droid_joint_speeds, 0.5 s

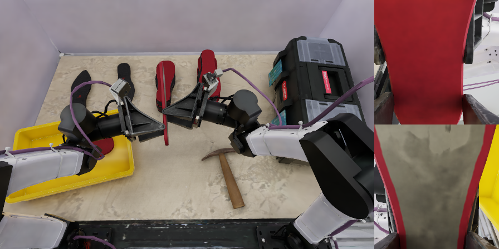R joints 31 104 44 66 -44 83, 297 39 223, 26 96 8, 22 2 -98, 51. L joints -16 88 28 65 59 -81, 258 59 216, 25 -97 4, -23 -2 97, 49. Camera 0 -7 694, 49 -1 -87, -1 -100 0

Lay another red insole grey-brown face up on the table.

[0.00, 0.00, 0.00, -0.01, 0.00, 0.00, 0.89, 0.01, -0.01, -0.01, 0.00, 0.00, 0.00, 0.00]
